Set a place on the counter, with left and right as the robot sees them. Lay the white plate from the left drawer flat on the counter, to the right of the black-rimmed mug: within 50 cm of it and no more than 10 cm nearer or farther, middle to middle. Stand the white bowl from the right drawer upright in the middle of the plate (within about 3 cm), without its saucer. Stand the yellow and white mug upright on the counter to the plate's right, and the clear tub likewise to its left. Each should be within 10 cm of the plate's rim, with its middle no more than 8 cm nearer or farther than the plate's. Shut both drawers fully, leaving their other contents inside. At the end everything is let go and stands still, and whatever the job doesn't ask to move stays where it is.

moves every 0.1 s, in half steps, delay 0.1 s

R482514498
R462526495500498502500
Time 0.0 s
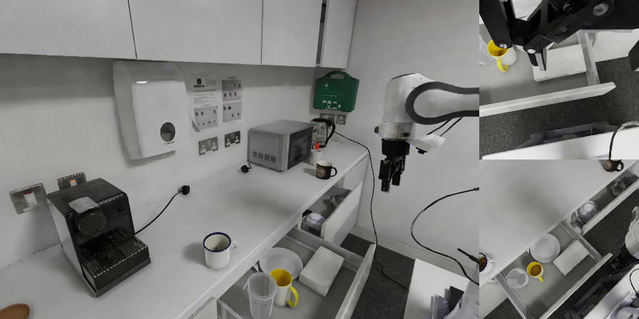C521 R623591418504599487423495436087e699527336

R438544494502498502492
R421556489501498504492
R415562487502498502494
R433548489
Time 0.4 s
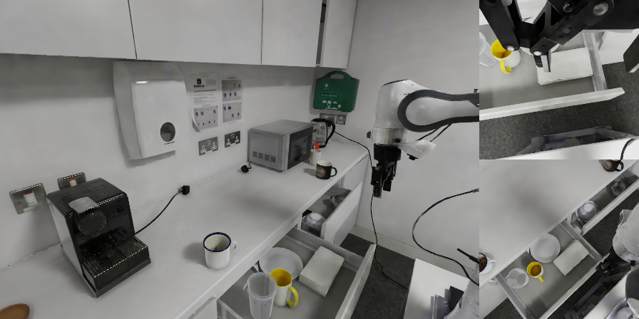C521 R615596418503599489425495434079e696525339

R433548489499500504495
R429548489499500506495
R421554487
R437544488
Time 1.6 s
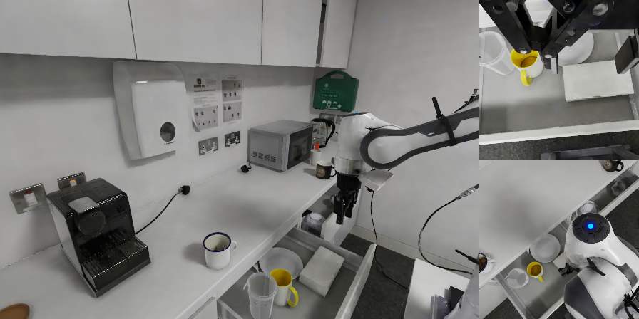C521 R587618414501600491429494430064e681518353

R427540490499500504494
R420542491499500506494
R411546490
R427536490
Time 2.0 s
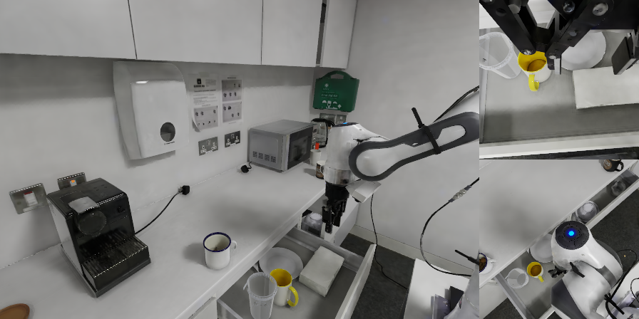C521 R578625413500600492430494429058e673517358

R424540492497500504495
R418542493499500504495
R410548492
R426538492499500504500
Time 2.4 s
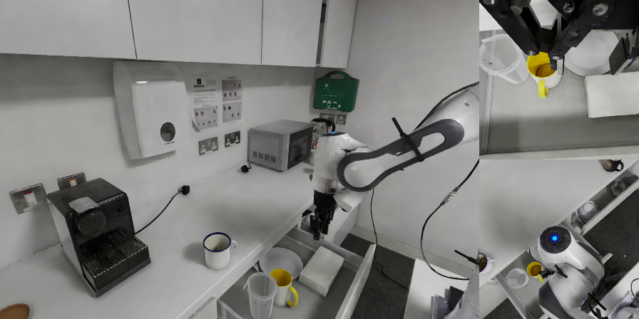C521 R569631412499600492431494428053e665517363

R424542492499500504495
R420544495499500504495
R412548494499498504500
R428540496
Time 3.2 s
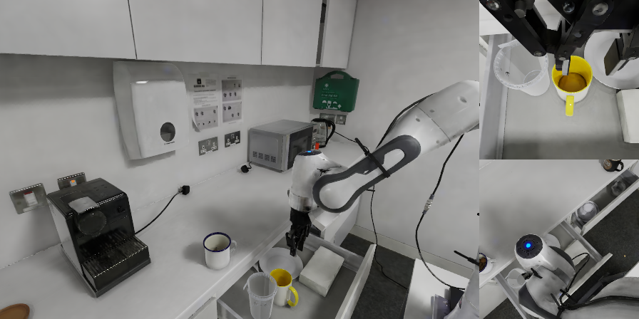C521 R549645408496600492433491426043e647521374

R436536499502498500495
R441532502502498500495
R445526503
R451522504
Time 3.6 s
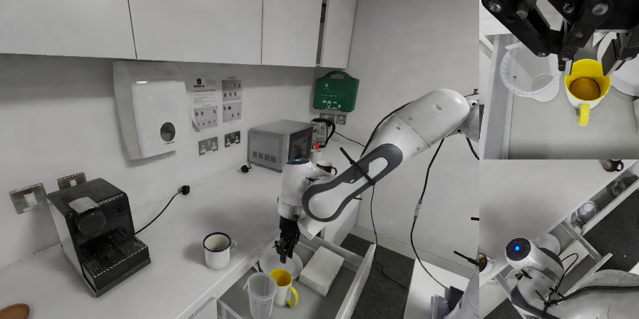C521 R541651407496600492434491425038e640525378

R457518502504500503500
R463514503
R469512504
R473510503
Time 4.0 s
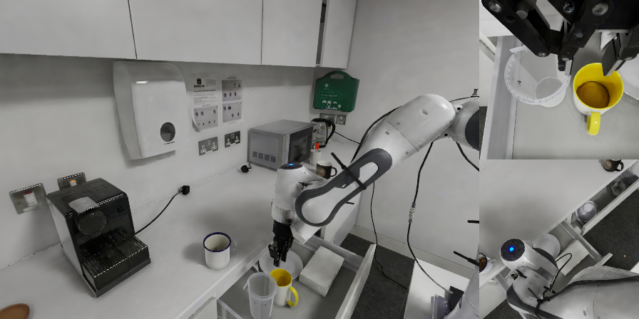C521 R536654407495600492435490425038e635527380

R473508503
R473508503
R477506503
R481504504
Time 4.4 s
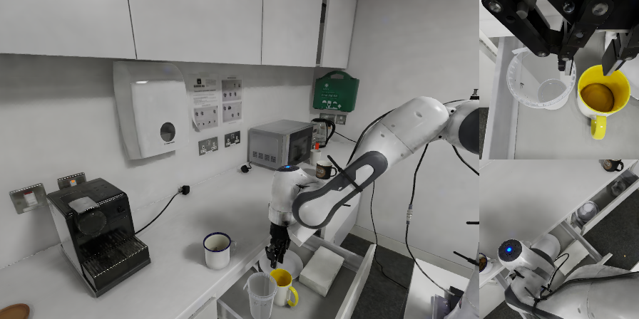C521 R534656407495600492435490425038e633528381

R485500504
R489498505
R491496505
R491496505
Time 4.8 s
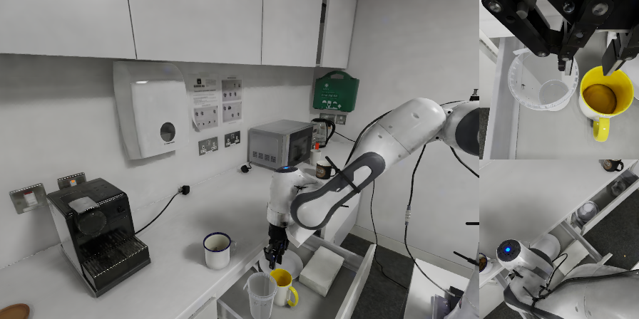C521 R533656407495600492435490425038e632529381

R492498503
R494500501
hold
hold
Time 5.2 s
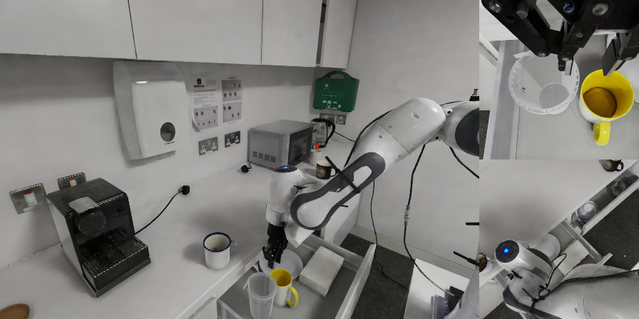C521 R532656407495600493435491425038e632529381

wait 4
R500512502
R496528499
R492552499
R490570499
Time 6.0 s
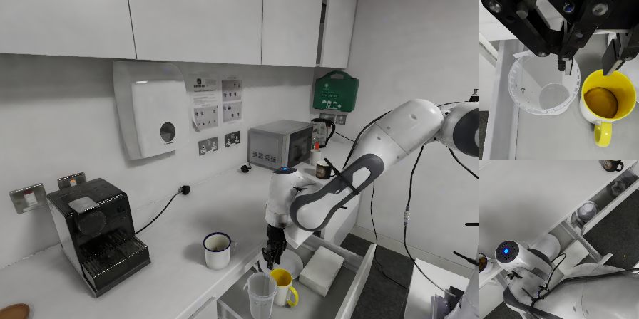C521 R531658407494600493435491425038e631530382

R488576496
R488572498
R488558500
R488546502
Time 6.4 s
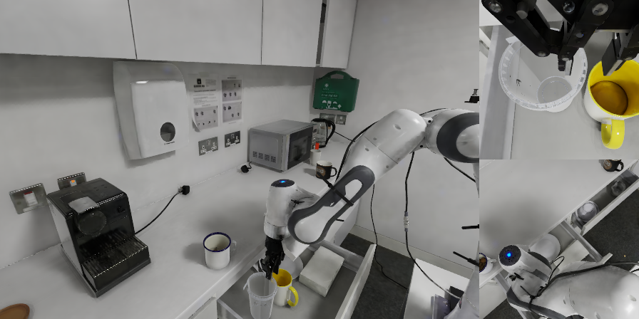C521 R530669406495600493435491425038e626534385

R489530505
R493520505
R495508505
R497502504
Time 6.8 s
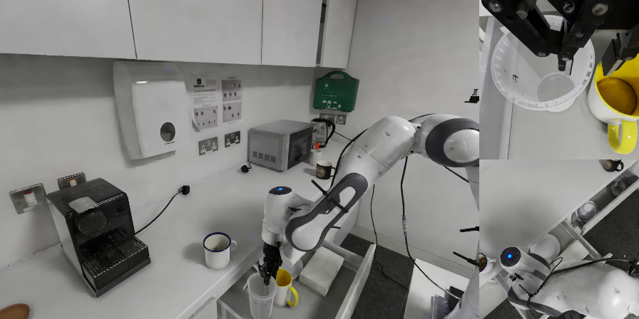C521 R529674406495600493435491425038e622537386

R499500504502500500462
R501500504502500500462
R501500504502500500465
R502500502502500500474
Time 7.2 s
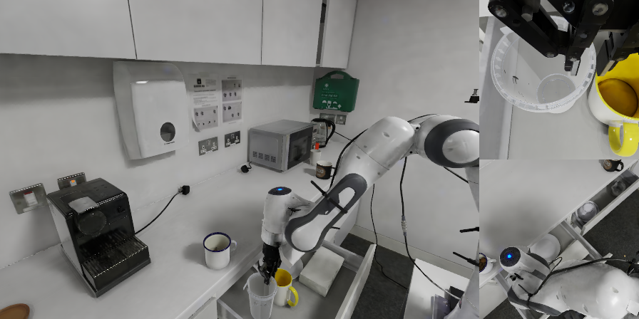C521 R528674406494600493435491425021e622537386

R502500502500500500484
R502500500500500500491
R502498500500500500491
R502498500500500500491
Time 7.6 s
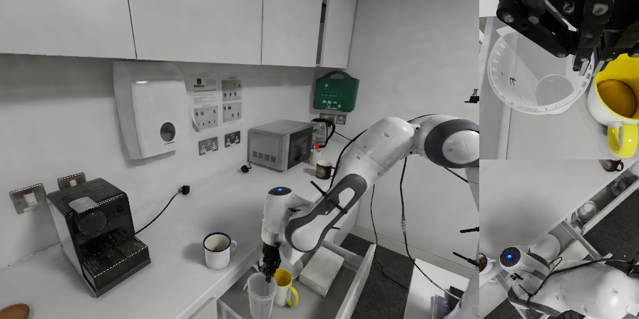C521 R528674407494600493435491425008e622537386

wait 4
R502482498
R502466498
R502434498
R504404499
R509406495
R511416493
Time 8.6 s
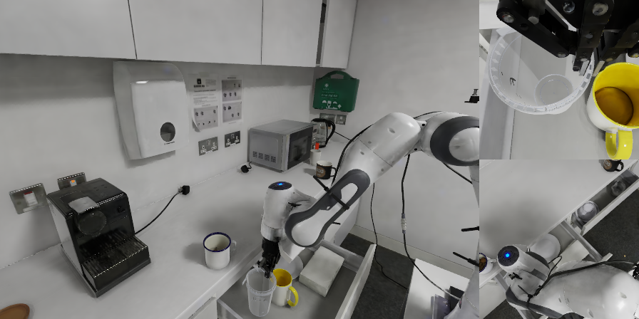C521 R527668408493600495435492424008e624535385

R511446489
R512472487494500497491
R512488485494502497491
R512494485494502497491
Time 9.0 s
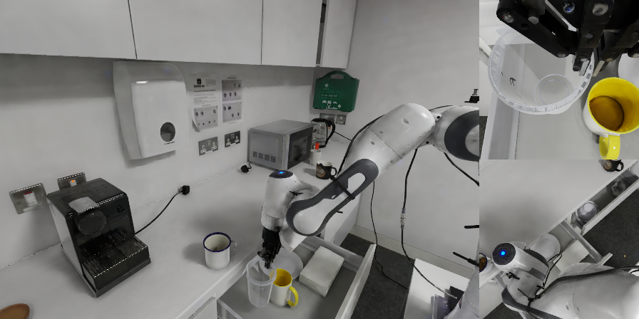C521 R527660408493600496436492424008e628532383

R512496485494502497491
R512496485494500497491
R510494487494500497491
R509494491
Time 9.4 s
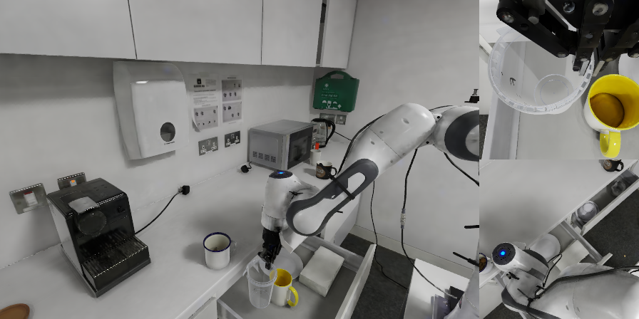C521 R528660407494600495435492424008e628532383

R506492497
R504494503
R504496503
hold
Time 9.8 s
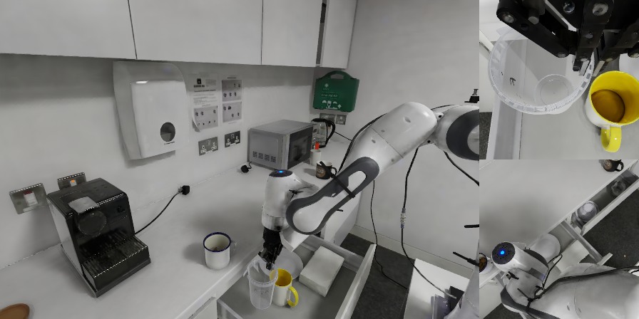C521 R528659407495600493435492425008e629531382

hold
hold
hold
hold
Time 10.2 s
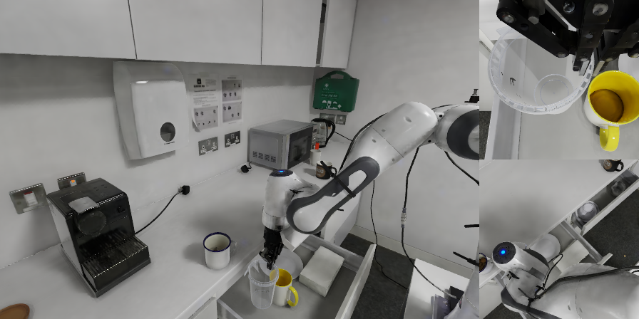C521 R529659407495600493435491424008e629531382

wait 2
R502480502
R505458505
R515416508
R521380511
R527354512
R529344512
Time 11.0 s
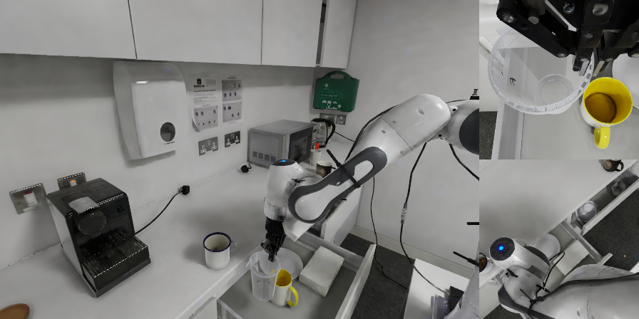C521 R531648408495600493435491424008e635528380

R524344519
R517348526
R497370556
R477390584
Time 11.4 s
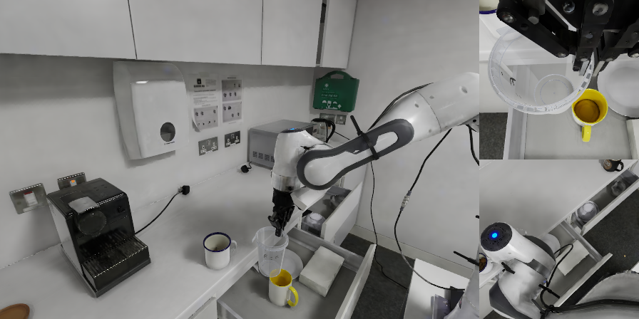C521 R535624410494600494435492424008e645522374

R459432599
R447468608
R437496607
R443512581
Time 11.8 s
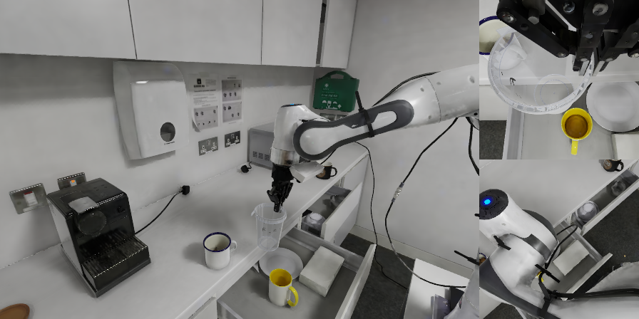C521 R534610421493600494435491424008e646522376

R441518583
R438516587
R436512600
R448510586
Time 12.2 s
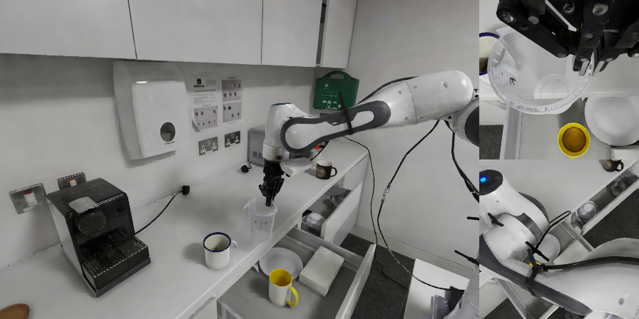C521 R528611431493599492436489424008e639526382

R447514592
R447516598505500495491
R442516605505500495491
R452516590505502495491
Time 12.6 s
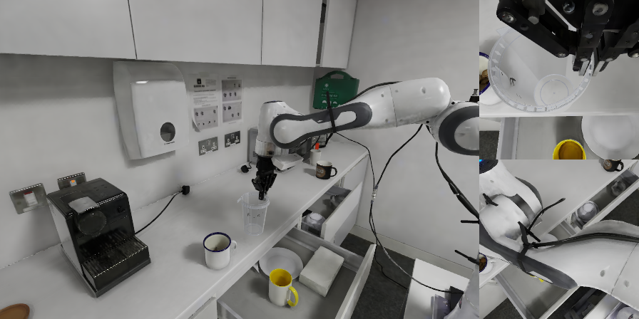C521 R522611441492599491436488424008e632531389

R457536577505502495491
R463550564507500495491
R468556556507500495491
R473554551507500495491
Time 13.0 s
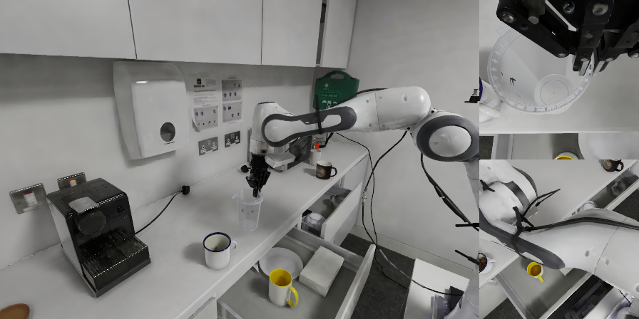C521 R518613448492599490435488425008e627537394

R477548549507500495491
R478540547508502497491
R482532542508502497491
R485530536508502497491
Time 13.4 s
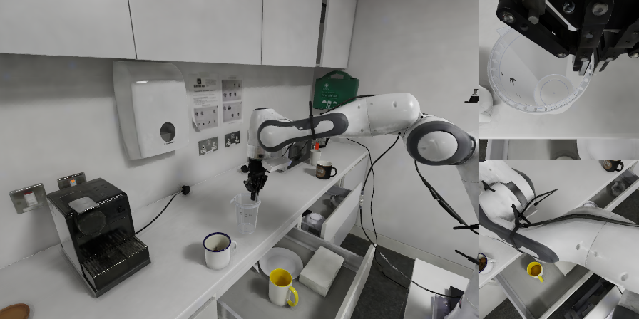C521 R516618451493599490435488425008e624540396

R486532532508500497491
R486534530508500497491
R486538530508500497491
R486536530510502497491
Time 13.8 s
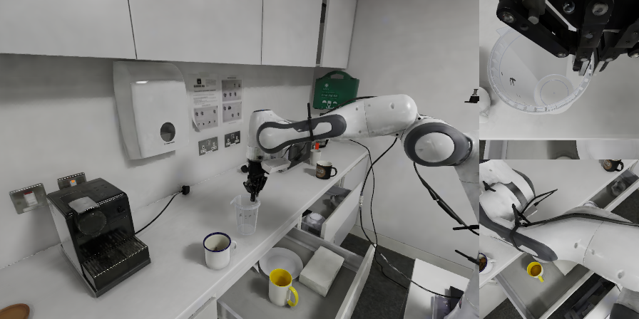C521 R516620451494599489435488425008e623541397

R486532530510502499491
R486526530510502499491
R488522529510502497491
R490522527508502497491
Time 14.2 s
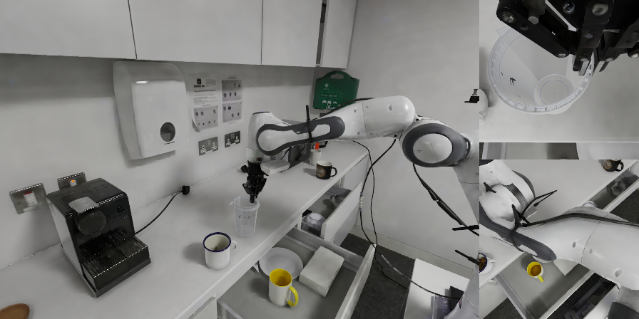C521 R516622452493599489435488425008e623542397

R490522527508502497491
R489520523508502499491
R490514517
R491506507
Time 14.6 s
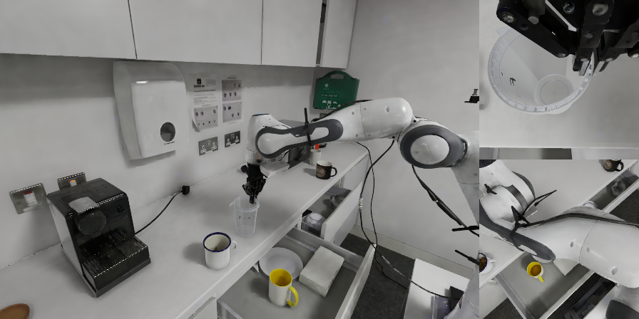C521 R515624455494600492436490424008e622543398

R496498501
R498494500
R502494498
R504498499
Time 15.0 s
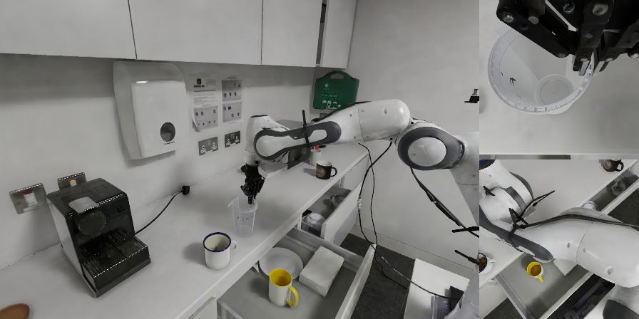C521 R514625455494600494435491424008e621544398

R504500499
R504500499
R504500497
R504500497
R504500497
R504500497
R504500497
R504500497
R504500497
R504500497
R504500497
R504500499
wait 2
R502500498498500500527
R502498498498500500527
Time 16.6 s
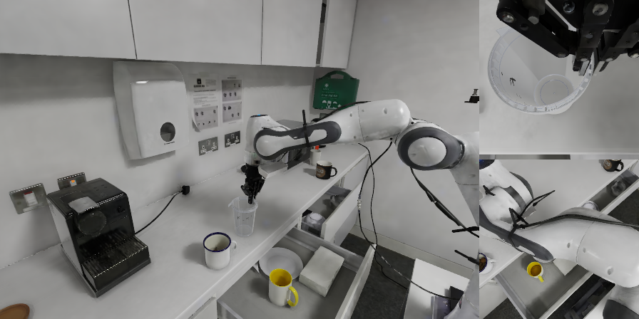C521 R514625455494600494435492425009e621544398

R502498498498500500526
R500498500500500500517
R500498500500500500509
hold
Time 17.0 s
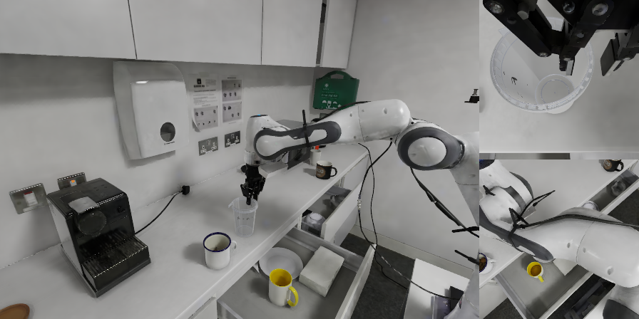C521 R514625455495600494435492425035e621544398

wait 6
R500478502
R502454502
R520442485
R534438468
